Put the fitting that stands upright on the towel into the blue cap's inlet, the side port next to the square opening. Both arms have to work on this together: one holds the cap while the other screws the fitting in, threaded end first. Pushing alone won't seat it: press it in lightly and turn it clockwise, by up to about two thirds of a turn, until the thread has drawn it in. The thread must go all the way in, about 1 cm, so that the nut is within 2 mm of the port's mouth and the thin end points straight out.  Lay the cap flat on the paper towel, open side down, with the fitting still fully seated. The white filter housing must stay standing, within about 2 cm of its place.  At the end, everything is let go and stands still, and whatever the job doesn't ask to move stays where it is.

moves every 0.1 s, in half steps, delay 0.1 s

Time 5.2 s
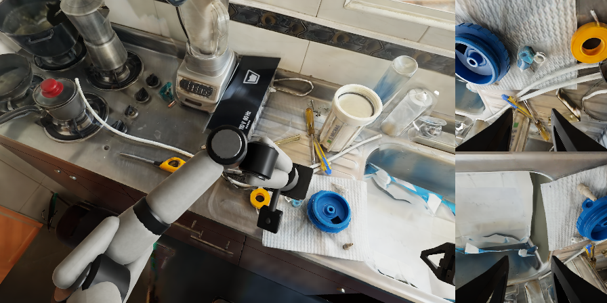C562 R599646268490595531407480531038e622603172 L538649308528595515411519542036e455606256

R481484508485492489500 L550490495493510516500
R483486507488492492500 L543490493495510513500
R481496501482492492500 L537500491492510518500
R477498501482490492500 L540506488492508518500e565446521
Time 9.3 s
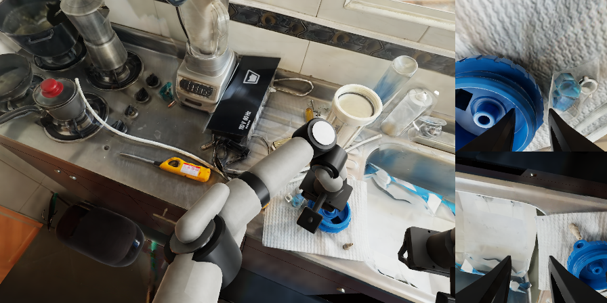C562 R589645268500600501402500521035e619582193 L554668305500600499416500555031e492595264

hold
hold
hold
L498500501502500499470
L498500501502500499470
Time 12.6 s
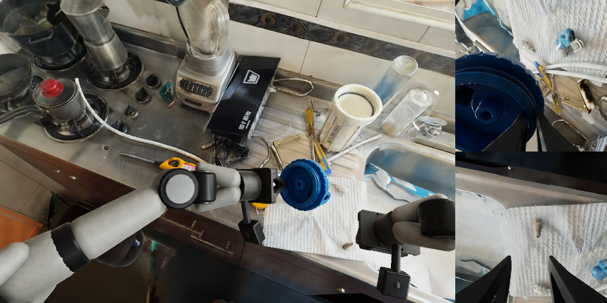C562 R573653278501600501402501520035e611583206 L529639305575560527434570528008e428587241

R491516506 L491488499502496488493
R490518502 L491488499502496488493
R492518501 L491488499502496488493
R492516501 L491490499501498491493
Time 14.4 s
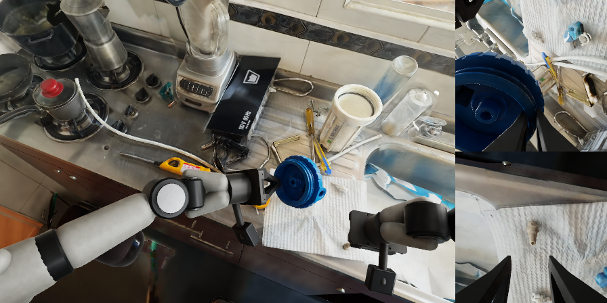C562 R572662278501600500402501522035e610589207 L527637305580552531440575528008e426582239

R496524500
R496528500
R496518500
R501514502
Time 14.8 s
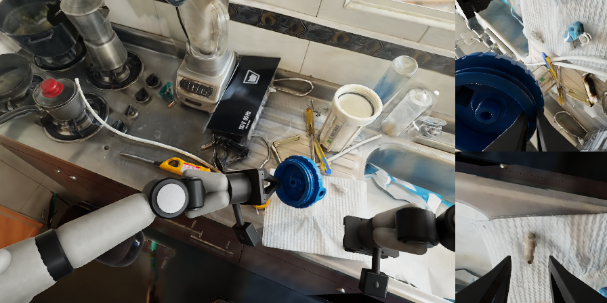C562 R571667278501600500402501521035e609592207 L527637305580552531440575528008e426582239

R501512502
R498514501
R497516499
R498516501
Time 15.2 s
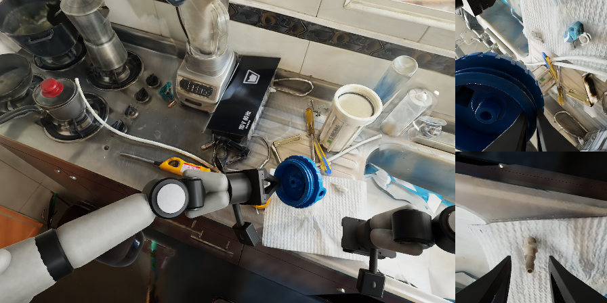C562 R571669278501600501402501521035e609593207 L527637305580552531440575528008e426582239

R500512500
R501504502
hold
Re499510498
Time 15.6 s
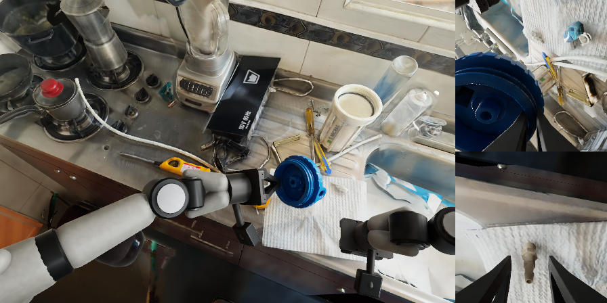C562 R571671278501600501402501521035e608595207 L527637305580552531440575528008e426582239

Re499510498
hold
hold
hold
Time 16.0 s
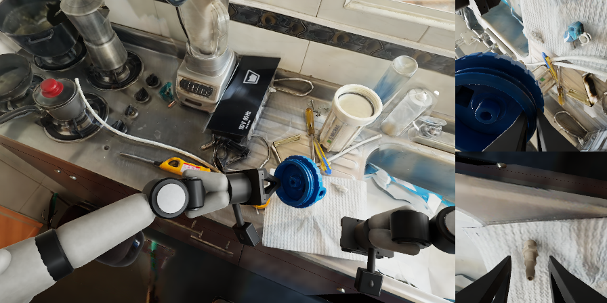C562 R572671279500600501402500522035e608596207 L527637305580552531440575528008e426582239

hold
hold
R499500498500500500466
R499500498499500503466
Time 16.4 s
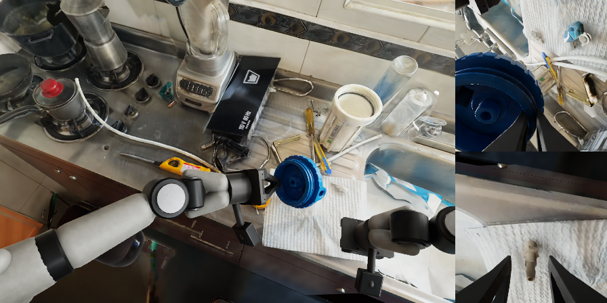C562 R571671278501600501402500521021e608596207 L527637305580552531440575528008e426582239

R500500500500500500480
R503500501500500500491
R501500502500502500491
R500500500500502500491
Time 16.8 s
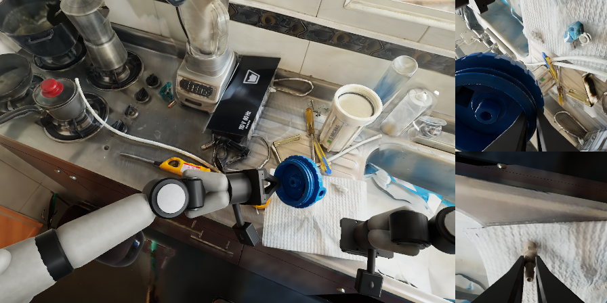C562 R571671278500600501402500520011e609595207 L527637305580552531440575528008e426582239

R500476500
R502454499
R499438503509492501491
R501432508517486500491
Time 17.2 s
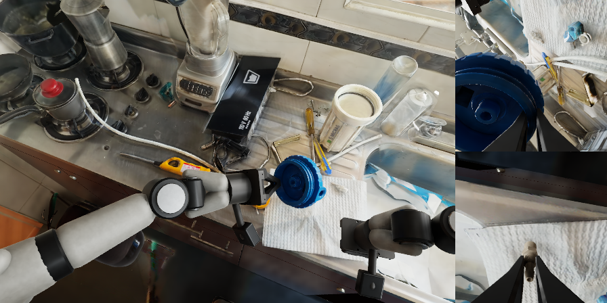C562 R570665278500600501402499519011e610593206 L527637305580552531440575528008e426582239

R496438506524476501491
R494446507530470499491
R491448504535466501491e525516462
R487448501538462502491e524530458
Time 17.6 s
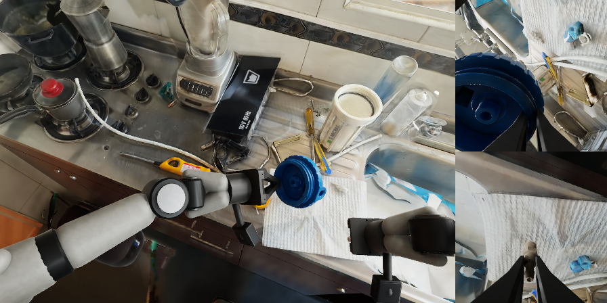C562 R568651280497597523400497499011e614591201 L527637305580552531440575528008e426582239

R489462494533464502491
R488468492529466501491
R486458497533464502491
R484452498536462503491
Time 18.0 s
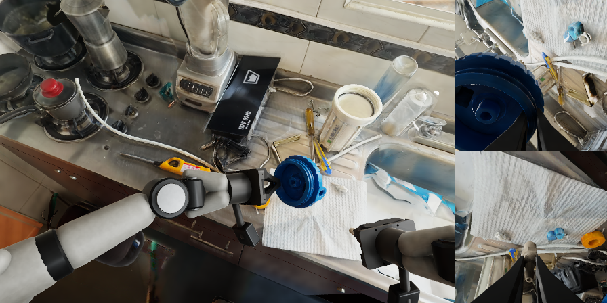C562 R566641281488588545404501473011e617599193 L527637305580552531440575528008e426582239

R480460493533462502491
R479468491531464502491
R475462493532462504491e511510459
R474454495534460503491e532450450
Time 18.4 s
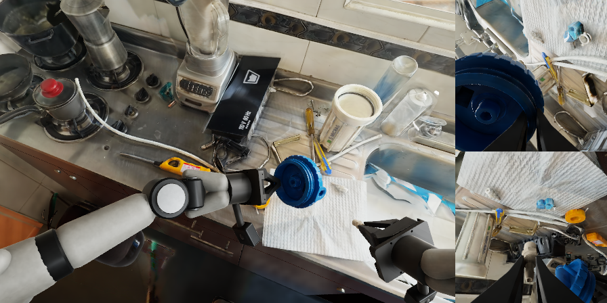C562 R562632281472574561414508450011e617606186 L527637305580552531440575528008e426582239

R490450497535462496491
R496446502535466496491
R486452497534464499491e520300459
R497446499535464496491
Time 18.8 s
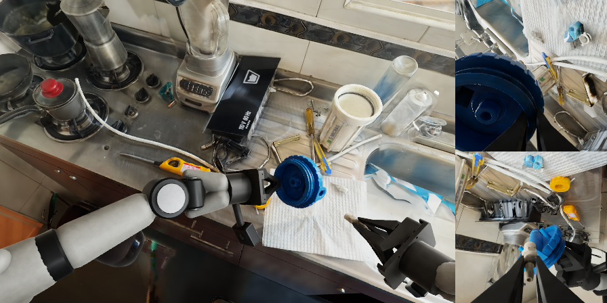C562 R555625280452558566430519432011e621589179 L527637305580552531440575528008e426582239

R514440514536474492491e465300495
R508436519536476494491e459356506
R495462524524484495491e470424521
R480482530511492495491
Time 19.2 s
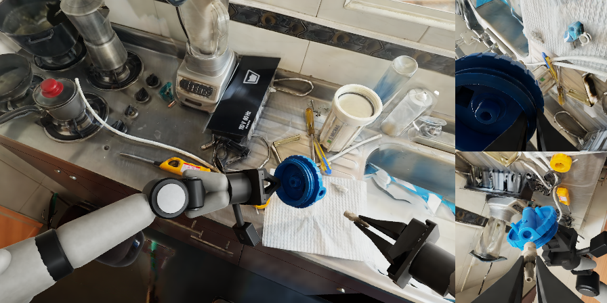C562 R557618283445547569440535428011e618564179 L527637305580552531440575528008e426582239

R470502527
R475514523
R493514516e489492522
R498506505e489484511
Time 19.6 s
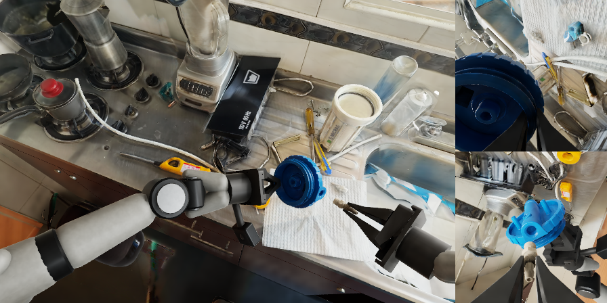C562 R551620287443546568441535427011e616563184 L527637305580552531440575528008e426582239

R500496500
R500486506
R502492504
R502494504
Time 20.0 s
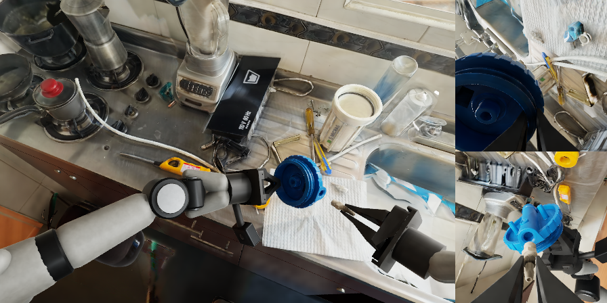C562 R551620286443547568441535427011e615561185 L527637305580552531440575528008e426582239

R502494504
hold
hold
hold
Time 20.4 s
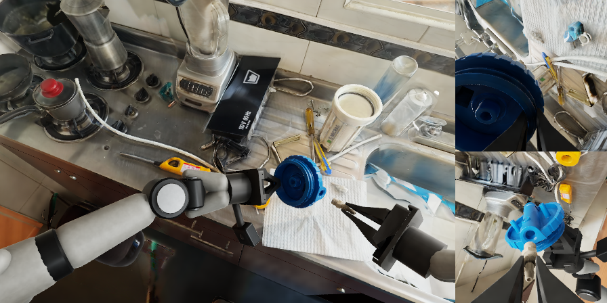C562 R552620287443546568441535427011e615561186 L527637305580552531440575528008e426582239

hold
R494502502
R490504506
R489506509
R490508508e482478520
R496510506e479470517
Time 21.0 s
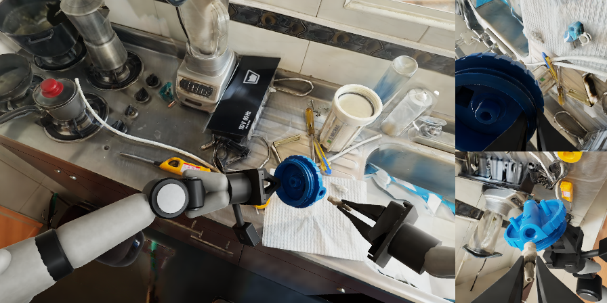C562 R550620288443546568441535427011e614561188 L527637305580552531440575528008e426582239

R494504507
R488496513
R493504505
R495508504e483480516
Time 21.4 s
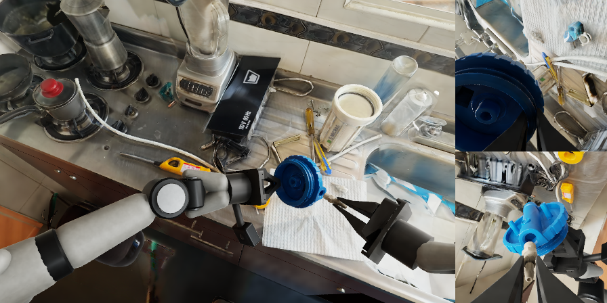C562 R548621290443546568442536427011e611558191 L527637305580552531440575528008e426582239

R495510509e478476520
R494504507
R490498508
R492506507
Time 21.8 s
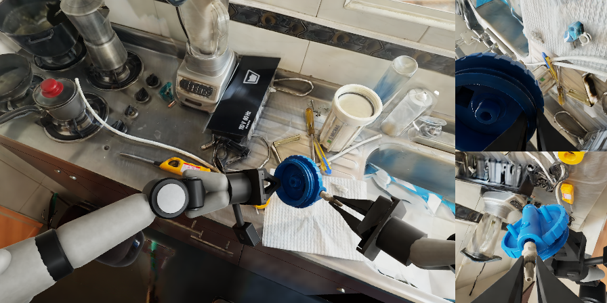C562 R547622291443546568442535427011e608555194 L527637305580552531440575528008e426582239

R493508505e481484516
R492508507e475480519
R490508508 L503500497
R490502508
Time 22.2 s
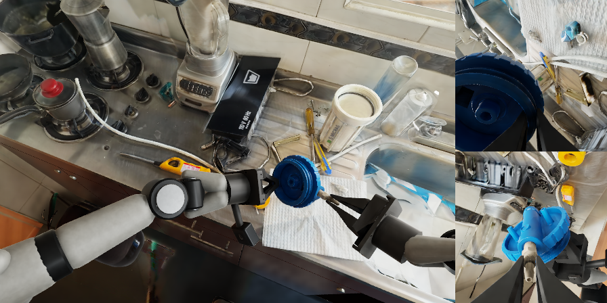C562 R546624292443547568441535427011e606553196 L526637306579552531440575527008e426582239

R494500502
Re493492503
Re493492503
R496496502
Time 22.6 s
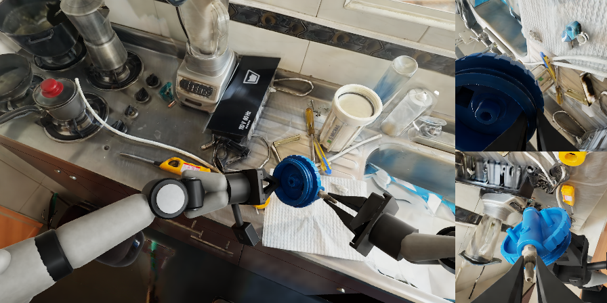C562 R546624293443547568441535427011e605553197 L526637305580552531440575527008e426582239

R496498502
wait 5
R497498499485512517491
R497498499469524536491
R502498499464530545491
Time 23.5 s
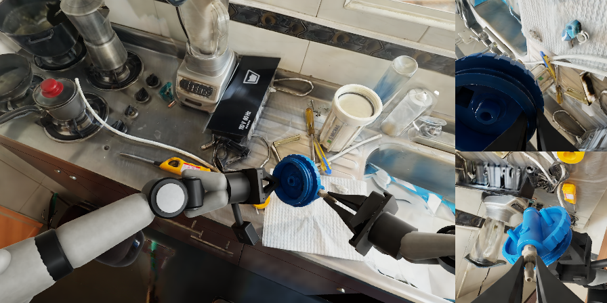C562 R546623293444547568432521430011e606554197 L526636306579552532440575528008e426582239

R501500497464530545491 L503500497
R500502496462530546491 L502500495
R501502497462530546491e527536487 L502500495
R501502497462530546491e529540486 L502500495
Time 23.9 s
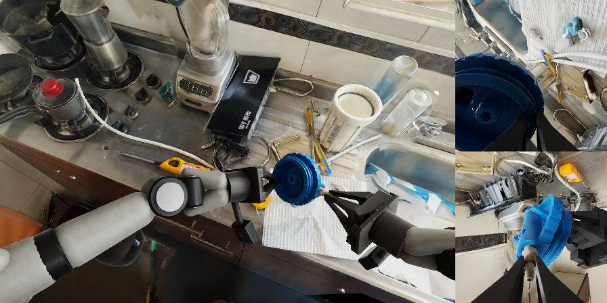C562 R546623294444547568418481447011e609557196 L526636306579552532440575528008e426582239

R500504496462530546491 L503500497
R500506494462530546491 L503500497
R500504494464528545491 L502502495
R498502496464530545491 L501502497
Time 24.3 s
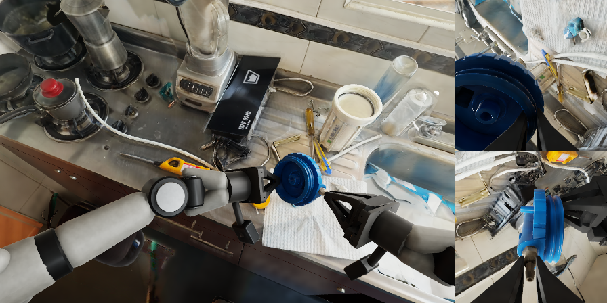C562 R546623294444547568421444474011e613564194 L527636306580552532440575528008e426582239

R498502496462530546491e520538485
R498502496462530546491e520540485
R500502496463530547491
R500504494464528545491
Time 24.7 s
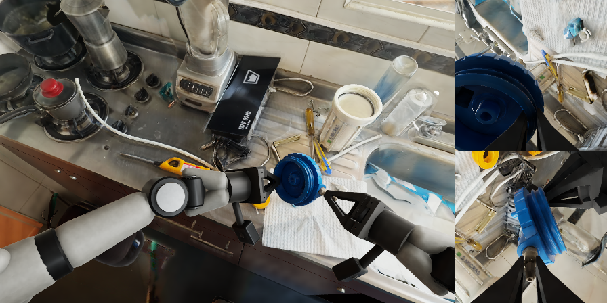C562 R546623294444548568441419509011e616569192 L527636306579552532440575528008e426582239

R498502496465530547491
R498500496465530547491
R498500496464530545491
R500498496464530545491e513536484
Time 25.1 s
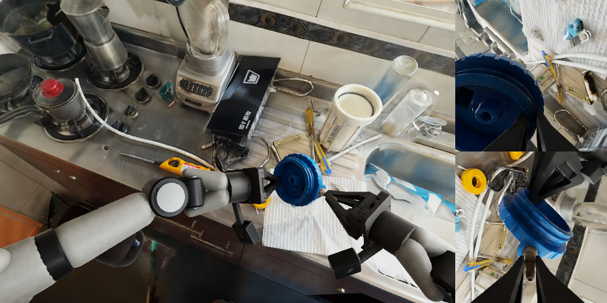C562 R546623294444548568474412540011e617574190 L527636306580552531440575528008e426582239

R498498496464530545491e514540486
R498500496465530547491
R500502494465530547491
R500500500500500500490
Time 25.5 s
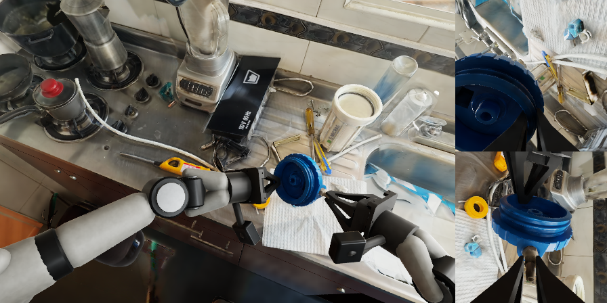C562 R546623293444548567511424564011e619578188 L527636306580552531440575528008e426582239

R500500500500500500490
R497502499494504507490
R500502500495506509490
R500498500
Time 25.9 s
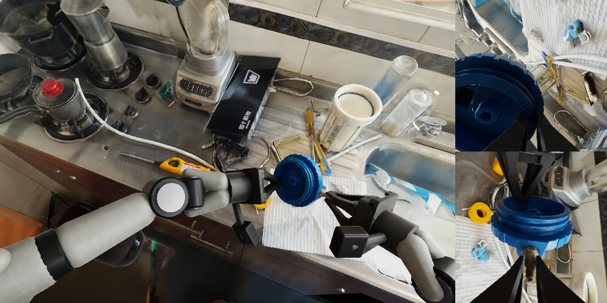C562 R546623294444549567511424564011e619579188 L527636306580552531440575528008e426582239

hold
R500498500501500502517
R500498500501500502517
R502498499501500502514
R500506496 L495498504
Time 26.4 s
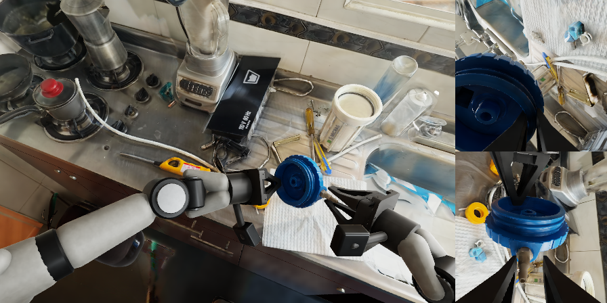C562 R546622294444548568511423563026e619579188 L527636305580552531440575528008e426582239

R500506496 L496500506
R499504498 L498500505
R501504497 L497500503
R511496485499500498508
R520486475499500498508 L497500503
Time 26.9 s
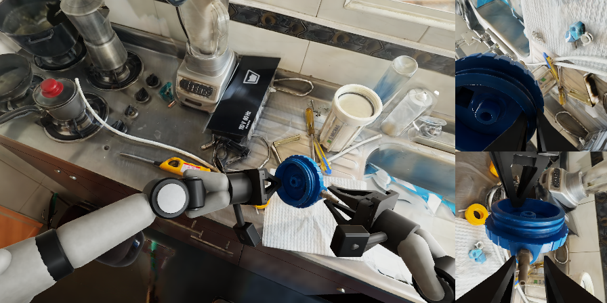C562 R546622293443547567511423563029e619578187 L527636305580552531441575528008e426582239

R528478469500502500512
R530474473500502500508
R528480480495492509505 L503502492491502495493
R526488489487482516500 L510502481481506490493
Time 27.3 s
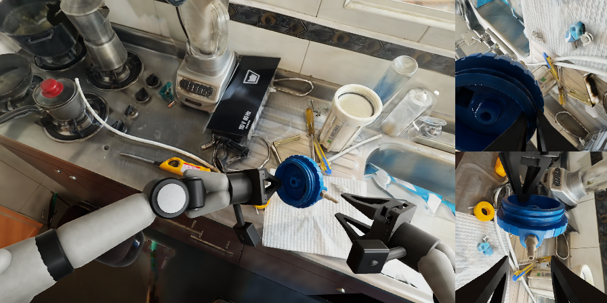C562 R550619286440547565512425565040e621575181 L527636305580552530441576527008e427583239

R533494497482480520500 L514500477477508486493
R536504494481482523500 L516498476477510486493
R530504490482482525500 L516498476477510486493
R529500491482484525500 L516494476478510488493
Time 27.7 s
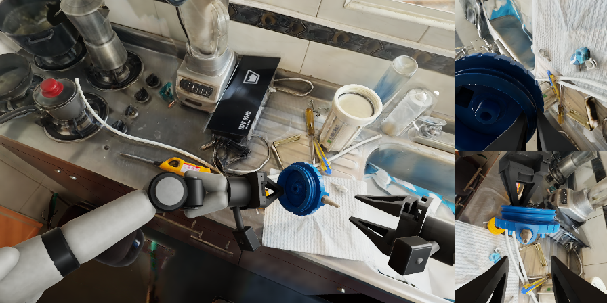C562 R556617285424542550513435575040e622577180 L529638300586549516449584516008e427586240

R520500492482486525500 L518492475477508486493
R508498493483486526500e503540507 L516494476478508488493
R496502495483488528500e500546511 L516496476478510488493
R490508496483490528500 L516496476478510488493
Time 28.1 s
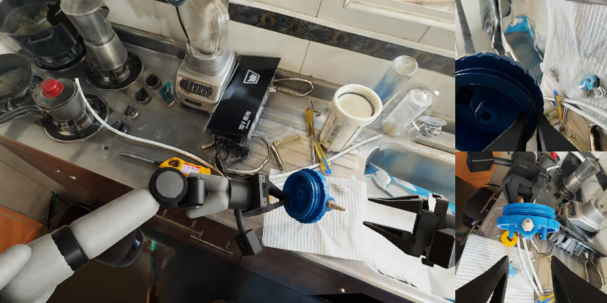C562 R559616284413532538517447583040e622583182 L532637295591542503457590505008e429591241

R485514495482490529500 L516496476478508488493
R485508500484490530500 L515496474478508488493
R487508501486492529500 L514496477480508489493
R491510499488496524500 L512496482483508490493
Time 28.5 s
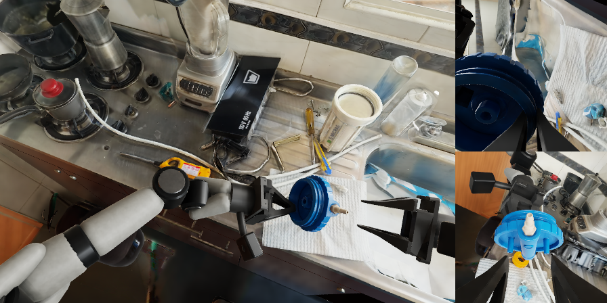C562 R556618283406518529521461590040e621590184 L534637290594534492465593493008e431595242

R495510498491496521500 L511496485486508493493
R495506498492498518500 L509496485486506493493
R495506498492498518500 L510494483486506493493
R496508495492498518500e495534498 L508496484487506495493
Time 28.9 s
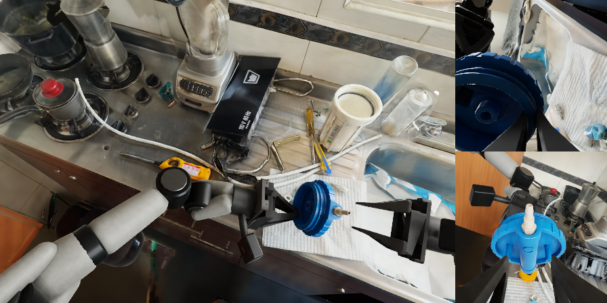C562 R555620283404506527524469592040e620596185 L536637287595528485470594485008e433598243

R497510497493498516500 L508496488490506496493
R499508498495500509500 L506494493494502496493
L504496498
L502498499
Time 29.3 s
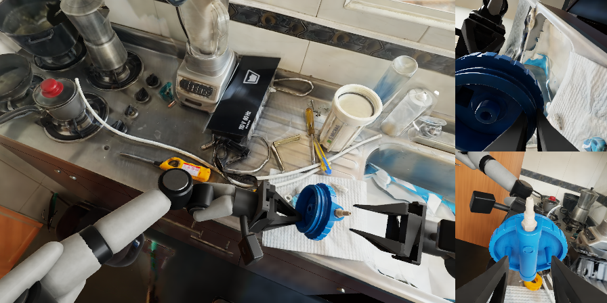C562 R555621282404500527526473593040e619600185 L536637286595526482471594481008e434600244

hold
R494500502
R488502503
R486502503498498501500
R486504503
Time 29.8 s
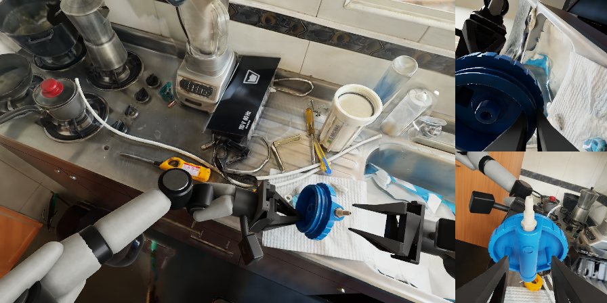C562 R554621283404500527526474593040e619600186 L536637286595526482471594481008e434600244

R484504502
R486506502497500499500
R486506503
R486504503
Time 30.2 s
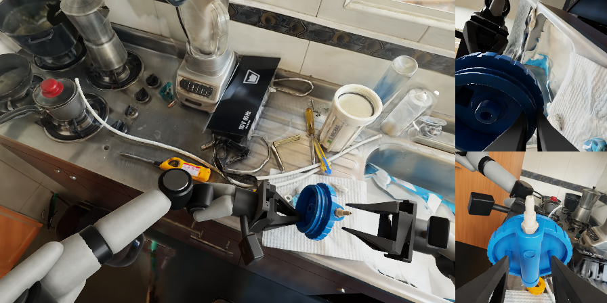C562 R552622283404500527526476594040e618601186 L536637286595525482471594480008e434600244

R484500504
R484502504
R482500503
R482500503
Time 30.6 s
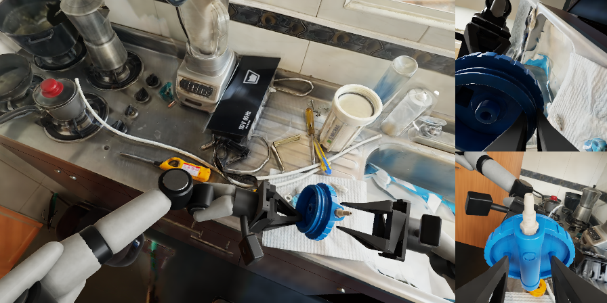C562 R549623284404500527526477594040e618602187 L536637286595525482471594480008e434600244

R482500503
R483498505
R484498502
R484498502
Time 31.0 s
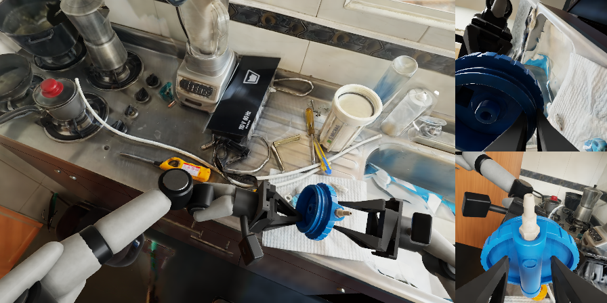C562 R546623285404500527526477594040e617602188 L537637286595525482471594480008e434600244

R483498505
R483498505
R488498503501500497460
R500500500500500500460
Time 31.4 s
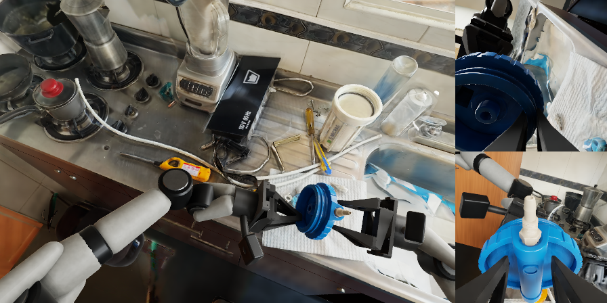C562 R545623286404500528527477593026e617603189 L536637286595526483471594480008e434600244

R500500500500500500475 L500498496
R500502500500500500477
R500500500500500500477
R497498499502500499477 L501498497502502499518
L501498497502502499518
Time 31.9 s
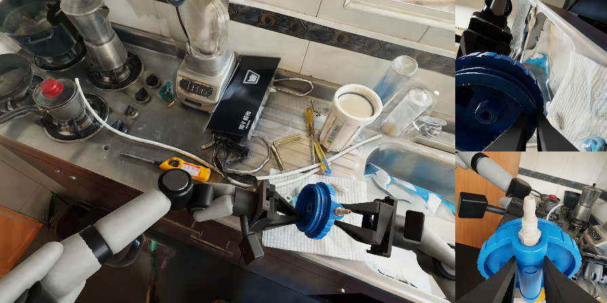C562 R545623286404500528528477593024e617603189 L536637286595526483471594480010e434600244

L501498497500502500515
L496506506
L496504506
L498504505
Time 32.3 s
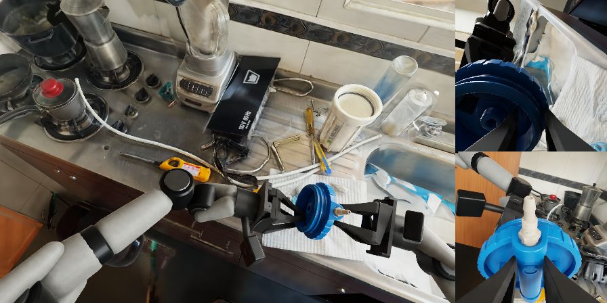C562 R545624286404500528528477593024e617603189 L537636285595525481472594481024e434600244

L499504503
L476494505
L454488510
L441482515501498502505
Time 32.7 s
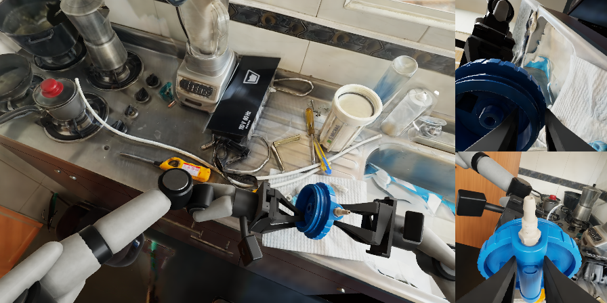C562 R545623286404500528528477593024e617603189 L533635285595525481471594481024e433598243

L443480515500498500505
R505514502500496478490 L440468512500500500521
R510528504500492457490 L433460515500498500519
R515526509500492448490 L431456515500498500527
